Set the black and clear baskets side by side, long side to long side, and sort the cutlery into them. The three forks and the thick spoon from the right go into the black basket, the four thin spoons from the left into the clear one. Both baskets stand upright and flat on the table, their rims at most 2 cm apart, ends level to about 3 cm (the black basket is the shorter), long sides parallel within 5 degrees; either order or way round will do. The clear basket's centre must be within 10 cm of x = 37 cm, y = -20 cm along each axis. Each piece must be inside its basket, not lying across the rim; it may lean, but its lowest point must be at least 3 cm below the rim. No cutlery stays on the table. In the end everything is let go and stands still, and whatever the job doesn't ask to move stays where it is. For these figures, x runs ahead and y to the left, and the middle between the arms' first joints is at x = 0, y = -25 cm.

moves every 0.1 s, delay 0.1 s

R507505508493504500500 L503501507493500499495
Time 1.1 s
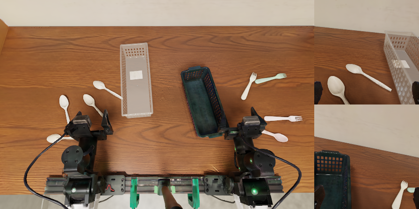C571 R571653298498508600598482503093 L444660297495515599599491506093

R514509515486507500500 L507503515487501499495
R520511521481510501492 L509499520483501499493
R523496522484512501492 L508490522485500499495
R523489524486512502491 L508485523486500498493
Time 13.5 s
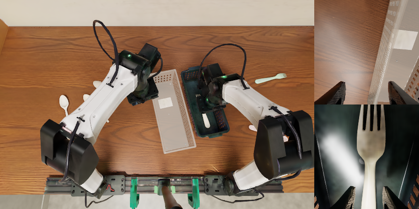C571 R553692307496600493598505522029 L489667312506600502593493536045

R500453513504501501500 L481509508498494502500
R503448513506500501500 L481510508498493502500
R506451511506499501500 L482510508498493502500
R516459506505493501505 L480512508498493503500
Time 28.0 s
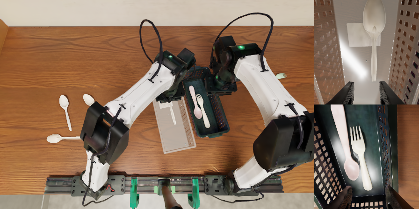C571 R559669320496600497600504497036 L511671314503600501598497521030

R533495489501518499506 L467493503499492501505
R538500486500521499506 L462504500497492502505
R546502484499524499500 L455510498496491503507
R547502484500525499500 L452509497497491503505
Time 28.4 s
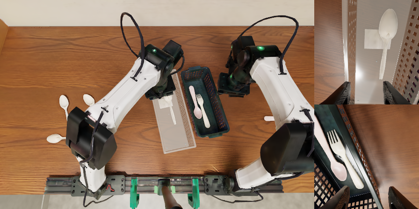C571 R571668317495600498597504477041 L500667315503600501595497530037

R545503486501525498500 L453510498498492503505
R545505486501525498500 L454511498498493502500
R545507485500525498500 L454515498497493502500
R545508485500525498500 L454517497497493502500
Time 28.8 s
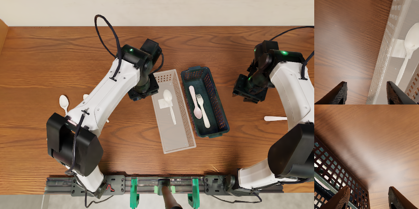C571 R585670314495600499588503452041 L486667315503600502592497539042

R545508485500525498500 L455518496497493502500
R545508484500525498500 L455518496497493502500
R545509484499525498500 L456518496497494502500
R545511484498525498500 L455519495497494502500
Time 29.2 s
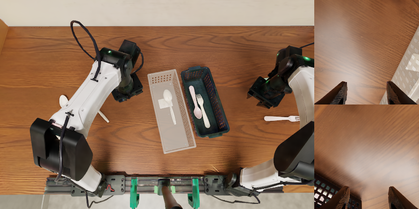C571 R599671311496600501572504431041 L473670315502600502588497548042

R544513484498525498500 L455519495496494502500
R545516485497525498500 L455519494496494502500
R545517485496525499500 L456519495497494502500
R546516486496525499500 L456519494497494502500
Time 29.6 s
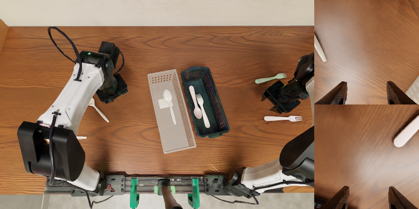C571 R612674307496600500552503415041 L459673315502600501583498556042

R548512489498525498500 L456518493497494502500
R549509490499525497500 L456518493496494502500
R546509491499524497500 L459518492496494502500
R541509491499521497500 L463518493496495502500
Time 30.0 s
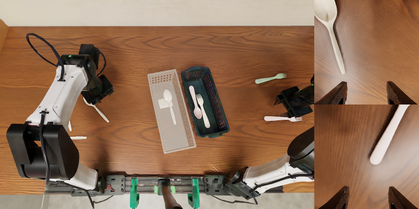C571 R626677304496600500529501404041 L446675316501600502578498563042

R534508492498518497500 L469518491496496502500
R524506494498512497500 L479517492495498502500
R521505494498510498500 L482517491495499502500
R520505493498510498500 L482517491495499502500
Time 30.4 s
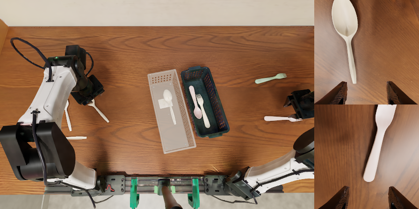C571 R633679303497600500516501401041 L440676316501600502576498565042

R520506492498510498500 L481518491495498502500
R518506492498509498500 L483519491494498501500
R516505492498508499500 L485519491494498501500
R516505493498507498500 L485519491494498501500
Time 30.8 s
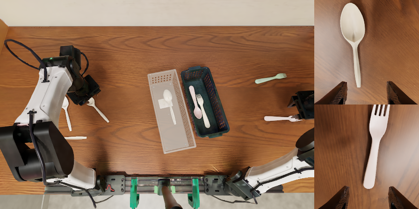C571 R637680302497600500508501400041 L436676316501600503574497567042

R516505493498507498500 L486520491494498501500
R516505492498507499500 L486521491494498501500
R513505492498506499500 L488521491493499501500
R510504493498504499500 L491521490493499501500
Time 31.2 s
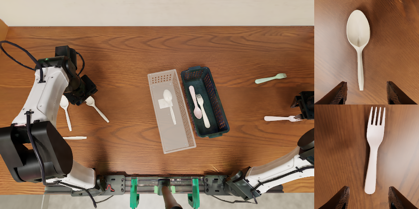C571 R640680302497600501503501400041 L433676316500600504573497568042

R507504494498503499500 L493520490493500501500
R507504495498502499500 L494520490493500501500
R506504494498502499500 L494520490493500501500
R506504494498502499500 L494520490493499501500
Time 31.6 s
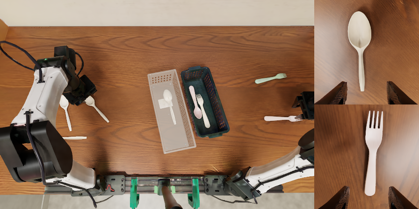C571 R641680302497600501502501400041 L433677316500600503573498568042

R505503494 L494517492494499501500
R504503495 L496510495496499501500
R502502497 L498504498
R500502499
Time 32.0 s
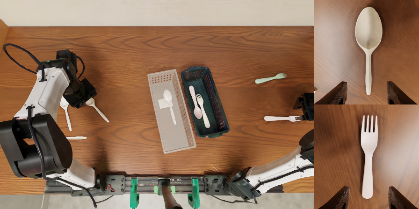C571 R642681300498600499500499400041 L431681314499600498573502569042

hold
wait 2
R495515499 L503515497
R491529499 L505529494
R485541495 L508538489
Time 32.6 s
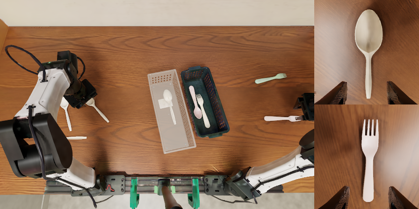C571 R643684301500600501500501400041 L431686313499600500573501569042

R482544494498500502500 L510539488
R485539495498499502500 L507533491
R487535497497499502500 L507528495
R490527498498499502500 L506520498
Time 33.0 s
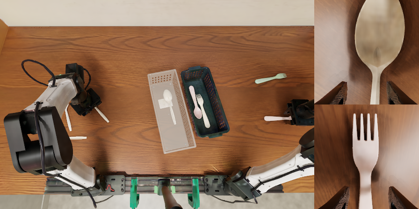C571 R641697299500600500499500400041 L432698310499600498573502569042

R491521498 L505515499
R491514497 L505513498
R491513497 L505512498
R491513497498499502489 L505512498498500499488
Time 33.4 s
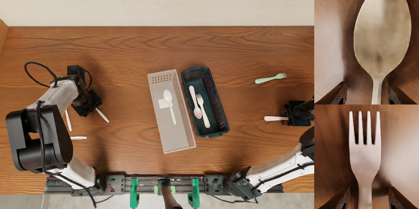C571 R641698300500600500499500400041 L432698310499600499573502569042

R491512497498499502489 L505511498498500499488
R491512495497499502476 L506511497498500498475
R490511496498499502481 L510508497498500498481
R490511496498499503479 L509507495497500497479
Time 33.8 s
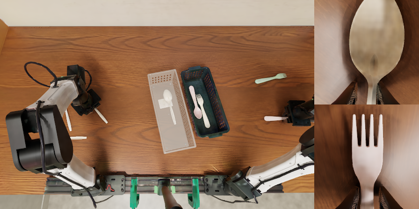C571 R641698300501600500499500400015 L431698311497600501572502569013

R489510496498499503486 L510506494497500497487
R489488497498499503488 L510484495497500497492
R489466497498499503488 L509463494497500497492
R479456503500491502488 L520454499500505497492
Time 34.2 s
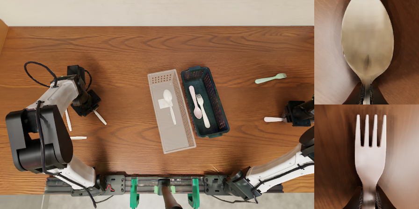C571 R638697296495600494498494400014 L432697306498600491572508568008

R476450517506483497490 L530450514509509498492
R466449522508476496490 L540452515510513498492
R461450521508472497490 L543455509508514497492
R458455516506471498490 L543457507508514497492
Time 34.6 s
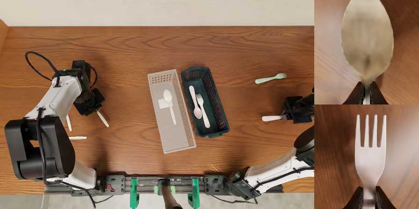C571 R629685301497600495516496401014 L441686306497600492580507559008

R457458514505471499490 L543456507508514496492
R458461514506471500490 L543457507508514496492
R460464514506472500490 L541459507508513496492
R462468515507472500490 L539465505507511496492
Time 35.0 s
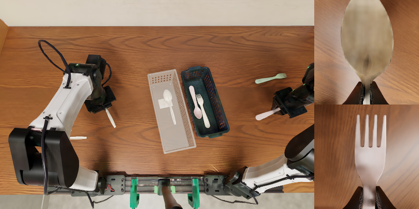C571 R616676303497600494542496409014 L453677306496600494589506546008

R462471516507472500490 L536468504507509495492
R462476515507471500490 L536472503506507495492
R462479514507471501490 L536474502506506495492
R463482512507471501490 L538477501506505495492
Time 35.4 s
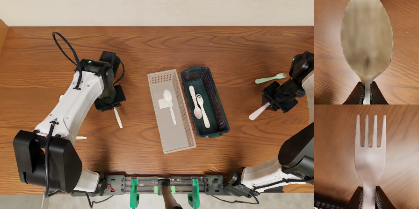C571 R604672308498600495565497424014 L462673305496600495594505535008

R462485510506471502490 L538480500506503495492
R461487508506471502490 L538482499505502495492
R460489507505471502490 L538483499504501494492
R460490506504471503490 L538484499504501494492
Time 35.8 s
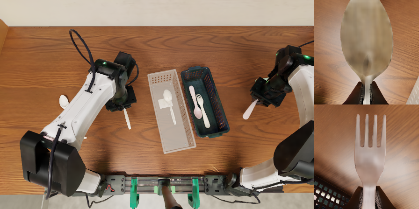C571 R594670312499600497583499444014 L472671304497600498596504529008

R460491504503471503490 L538487499503501495492
R461492504503471503490 L539489498502501495492
R461492505503471503490 L539491498501501495492
R463492505503472504490 L537491497501500495492
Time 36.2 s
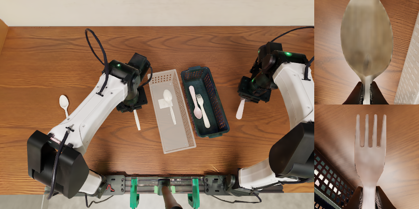C571 R583670314499600497595500469014 L482670303498600499597502525008

R467491505503475504490 L533491498501500495492
R472491505503478504490 L529491498501500496492
R479492505503485503490 L522491499501499496492
R482493505502487503490 L520491500501499496492
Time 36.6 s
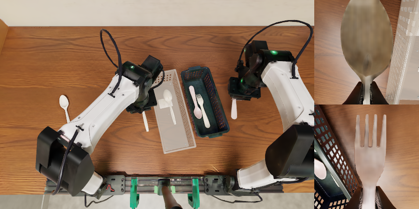C571 R575669315498600497599501489014 L489670302499600500597501523008

R483494504502488503490 L519490500501499496492
R482495505502488503490 L520490500501500496492
R482496504501488503490 L519491499501500496492
R483496504501489503490 L518491498500500496492
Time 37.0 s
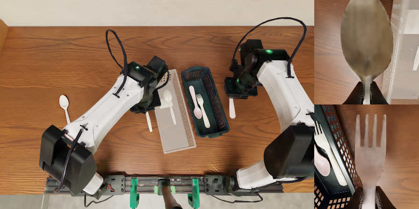C571 R572669316498600497600502497014 L492670303499600500597501523008

R483496504501489503490 L518491498500500496492
R484495503501490503490 L518491499500500496492
R486495503501492503490 L516491499500499496492
R489495502501494503490 L513491499500499496492
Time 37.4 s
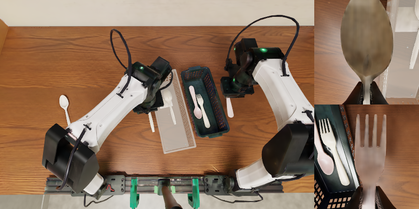C571 R569669317498600497600502504014 L494670302499600500598501522008

R491496502502495503490 L512491499501499496492
R492496502501496503490 L511491499501499496492
R492496501501496503490 L511491499501500496492
R493496501501496503490 L510491498500500496492
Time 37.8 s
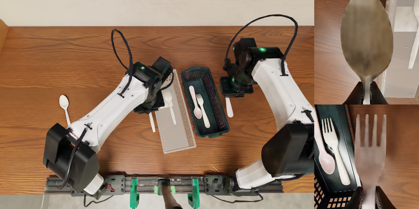C571 R568669317498600497600503506014 L494670302499600500598501522008

R495497501501498502490 L509491499500500496492
R497498501 L506494499
R499498500 L504496500
L502498500
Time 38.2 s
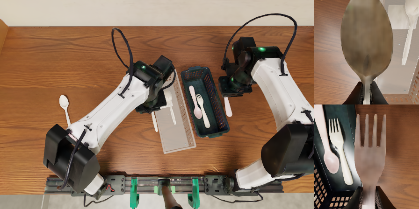C571 R567668317496600497600504508014 L497668302503600500597498522008

hold
hold
hold
R486500503501497500490 L511501498
R471501506501494500490 L522501496
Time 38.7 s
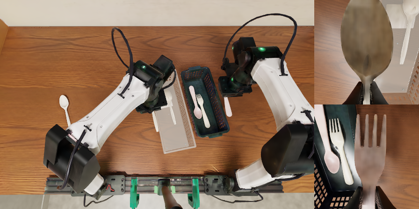C571 R566668317496600497599505509014 L498667302503600500597497522008

R463502509500493500490 L529503496
R466516509499495500490 L529511496500500501492
R473531507498498500490 L528517497
R478536504497499500490 L524518497
